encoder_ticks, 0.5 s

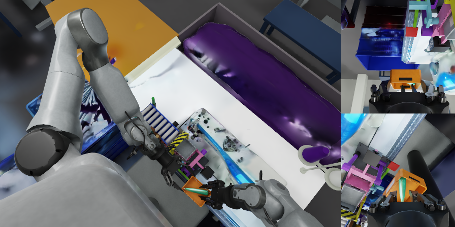R joints 62 40 -120 125 -142 5 42, 227 -101 209, -27 38 -89, -80 -60 -1, 29. L joints 150 45 -60 -128 129 14 12, 216 -50 202, 6 -86 -51, 100 7 -1, 68. Camera 137 -34 1086, 24 25 -94, 73 -69 0
2749,2508,682,3471,434,2101,2521,29,3750,2563,1366,597,3520,2202,2180,68

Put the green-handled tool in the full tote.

2820,2473,674,3470,450,2086,2588,30,3750,2563,1366,597,3520,2202,2180,27
